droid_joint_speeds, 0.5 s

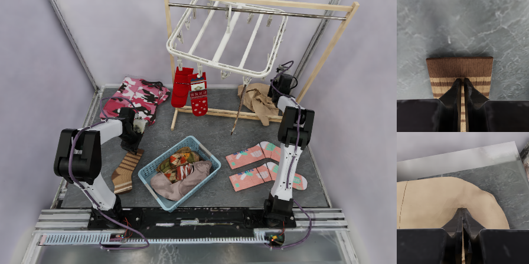R joints -12 140 109 6 -2 -1, 657 -434 82, 90 -15 -42, -17 -99 -2, 0. L joints -4 97 56 -34 4 14, 302 276 19, 23 -9 -97, -33 -94 1, 2. Camera -193 1 891, 57 -2 -82, -1 -100 2

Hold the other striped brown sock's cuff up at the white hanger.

[0.00, -0.11, 0.12, -0.26, -0.07, -0.03, 1.00, -0.01, -0.23, 0.10, -0.21, 0.02, -0.01, 1.00]
